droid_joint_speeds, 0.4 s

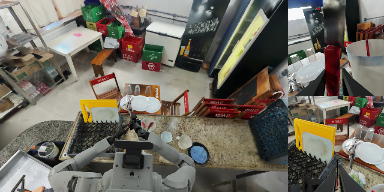R joints -27 -30 51 129 -61 -38 -46, 508 73 438, 80 51 -32, 53 -85 -4, 6. L joints 9 53 -48 -108 29 -20 -5, 525 105 272, 72 -69 9, -66 -72 -21, 25. Camera -52 -39 1439, 64 1 -77, 5 -100 3

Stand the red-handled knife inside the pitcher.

[0.00, -0.01, 0.00, 0.00, 0.01, 0.01, 0.01, 1.00, 0.00, 0.00, 0.00, -0.01, 0.01, 0.00, 0.00, 0.83]
